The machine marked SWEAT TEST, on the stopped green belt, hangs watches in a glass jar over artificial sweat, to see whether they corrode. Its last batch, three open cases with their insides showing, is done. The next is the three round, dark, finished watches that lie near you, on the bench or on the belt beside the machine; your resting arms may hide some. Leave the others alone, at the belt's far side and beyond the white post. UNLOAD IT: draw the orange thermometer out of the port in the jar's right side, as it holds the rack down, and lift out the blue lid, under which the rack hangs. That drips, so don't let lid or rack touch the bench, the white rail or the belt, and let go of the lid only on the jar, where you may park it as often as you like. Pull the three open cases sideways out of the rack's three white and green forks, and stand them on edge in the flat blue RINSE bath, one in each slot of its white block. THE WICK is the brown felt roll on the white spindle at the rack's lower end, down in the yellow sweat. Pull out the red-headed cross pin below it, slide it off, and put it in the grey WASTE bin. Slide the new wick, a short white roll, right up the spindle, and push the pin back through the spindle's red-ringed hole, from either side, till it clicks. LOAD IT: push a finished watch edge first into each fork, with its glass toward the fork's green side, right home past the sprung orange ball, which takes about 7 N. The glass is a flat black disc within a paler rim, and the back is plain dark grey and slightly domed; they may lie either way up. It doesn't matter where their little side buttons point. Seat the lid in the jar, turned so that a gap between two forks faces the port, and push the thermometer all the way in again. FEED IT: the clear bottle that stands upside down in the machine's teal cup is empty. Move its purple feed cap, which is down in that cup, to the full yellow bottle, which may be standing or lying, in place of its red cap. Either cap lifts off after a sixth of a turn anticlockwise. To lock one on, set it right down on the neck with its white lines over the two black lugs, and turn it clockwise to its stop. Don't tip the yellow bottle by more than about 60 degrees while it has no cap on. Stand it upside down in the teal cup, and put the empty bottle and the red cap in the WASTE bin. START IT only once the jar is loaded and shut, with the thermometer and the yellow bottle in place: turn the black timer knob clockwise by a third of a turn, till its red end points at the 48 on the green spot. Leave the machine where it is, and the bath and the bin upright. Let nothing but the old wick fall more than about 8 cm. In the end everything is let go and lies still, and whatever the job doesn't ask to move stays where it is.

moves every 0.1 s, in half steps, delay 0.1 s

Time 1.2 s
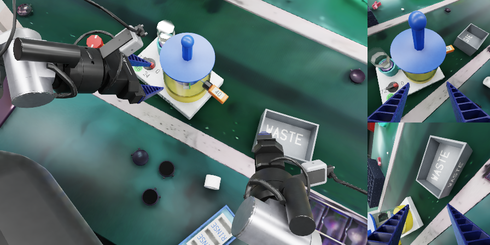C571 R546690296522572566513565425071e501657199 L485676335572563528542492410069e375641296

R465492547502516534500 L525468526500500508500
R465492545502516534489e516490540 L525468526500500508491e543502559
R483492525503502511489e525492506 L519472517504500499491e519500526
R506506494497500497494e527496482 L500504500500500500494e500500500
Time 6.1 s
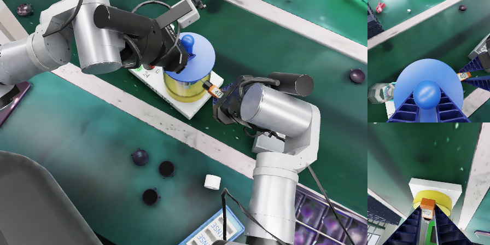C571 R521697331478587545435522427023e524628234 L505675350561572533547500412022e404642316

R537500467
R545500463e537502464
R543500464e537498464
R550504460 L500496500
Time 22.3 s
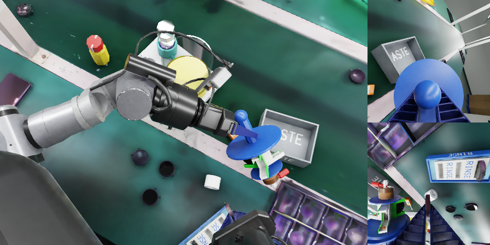C571 R523691257500594534415518450008e529642167 L540683303591538486527417451022e415657291

R461550446471482514493
R477532464481488510493
R492514486493496504493
R499506496e507492499
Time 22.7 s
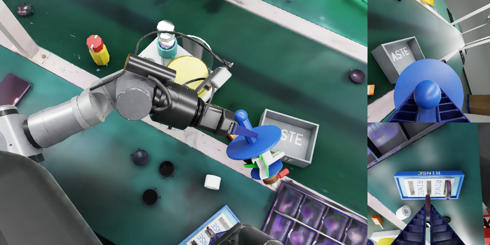C571 R516700247488598516421501439008e531641169 L540683303591538486527417451022e415657291

Re507492499
hold
hold
hold
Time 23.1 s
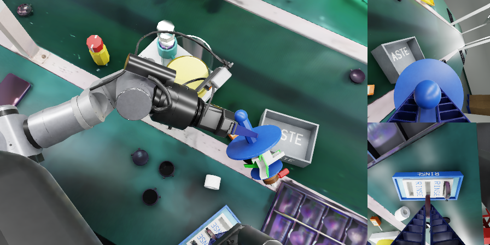C571 R516700247488598516421500439009e531641169 L540683303591538486527417451022e415657291

R500504500
R500510500
R500520500
R501526499
R500528497e501498496
R499528499e501498499
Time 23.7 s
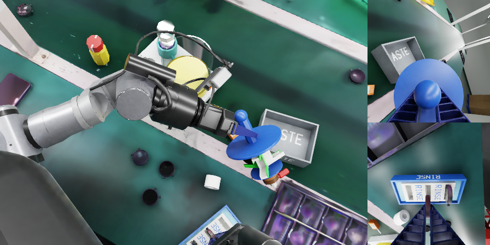C571 R516704247488598516421500439009e530641168 L540683303591538486527417451022e415657291

R501526499
R501524499
R499518499
R500500500
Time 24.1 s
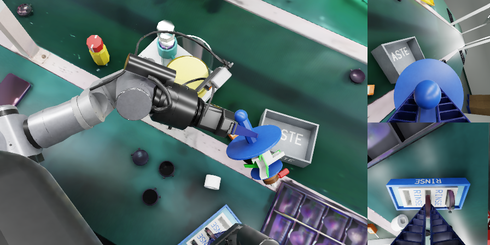C571 R516708248488598517421501438009e530641168 L540683303591538486527417451022e415657291

R500500500
R500496500
R500494500
R500494503
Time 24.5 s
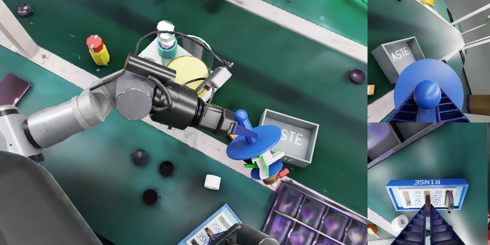C571 R516707248488598516421500439009e531641168 L540683303591538486527417451022e415657291

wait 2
R500502500
R501504499
R501508499503498500492
R503512497
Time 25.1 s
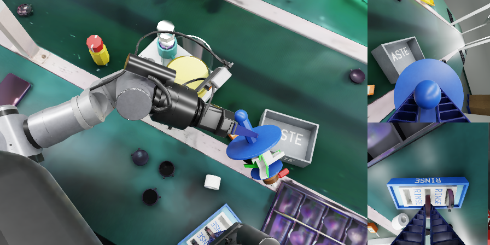C571 R516707248488598517421501438009e531641168 L540683303591538486527417451022e415657291

R503512497
R504508499
R501506499
hold
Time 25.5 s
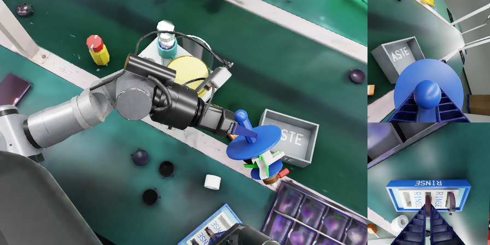C571 R516708248488598517422501438009e530641168 L540683303591538486527417451022e415657291

hold
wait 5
R500500500500500500516
R500500500500500500516
R500500500500500500512
